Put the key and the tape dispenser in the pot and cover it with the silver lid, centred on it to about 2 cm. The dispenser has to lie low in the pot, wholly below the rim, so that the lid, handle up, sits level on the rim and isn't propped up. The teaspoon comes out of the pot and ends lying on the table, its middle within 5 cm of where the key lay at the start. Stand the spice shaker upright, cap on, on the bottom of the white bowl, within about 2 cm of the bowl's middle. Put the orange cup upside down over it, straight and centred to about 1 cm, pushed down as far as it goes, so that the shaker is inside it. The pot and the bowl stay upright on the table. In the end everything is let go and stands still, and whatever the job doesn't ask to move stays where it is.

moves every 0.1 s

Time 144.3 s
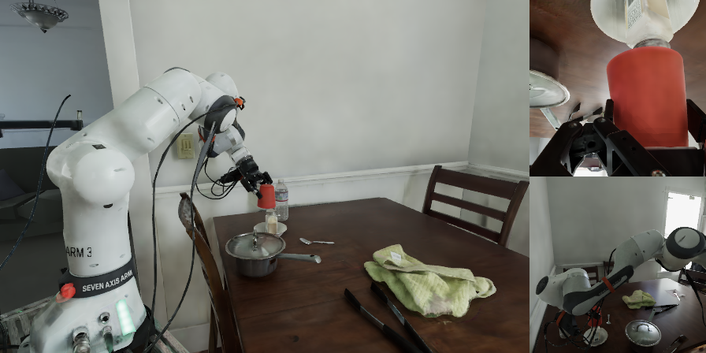C513 R500584525552571453568499573066e456492447

R516504501496502497490
R516502499496503498490
R517500497497503498490
R517499496497503498490
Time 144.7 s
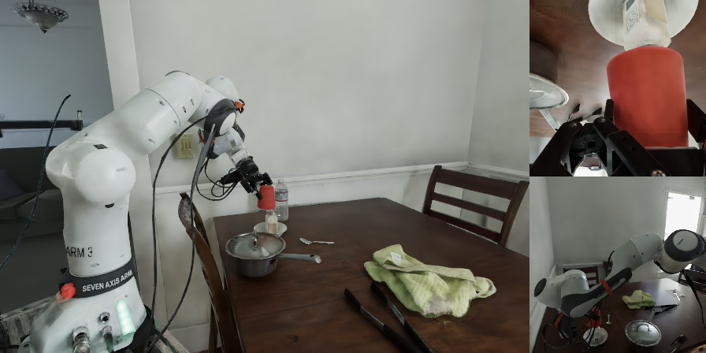C513 R500585526552571452568500573066e455494448

R517499496497502498490
R514500498497502498490
R510501500
R505500501
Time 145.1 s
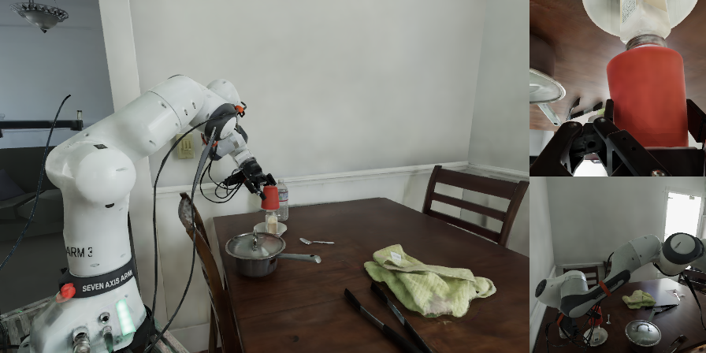C513 R504585525552568449570501572066e455497449

R501499502
R500497501
R499497501
R500498500
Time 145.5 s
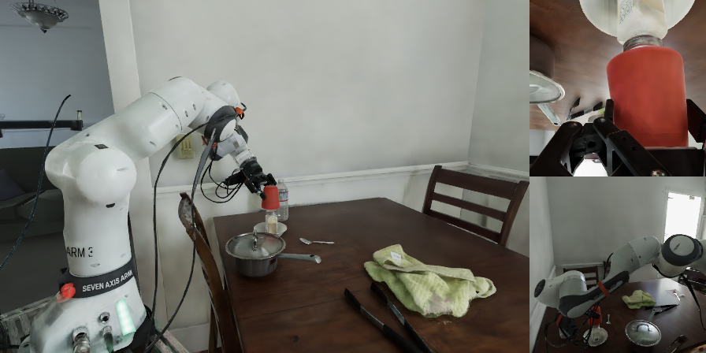C513 R504585526552568449570500571066e455498450

hold
R500499498
R501499498
R501499498
R500499498
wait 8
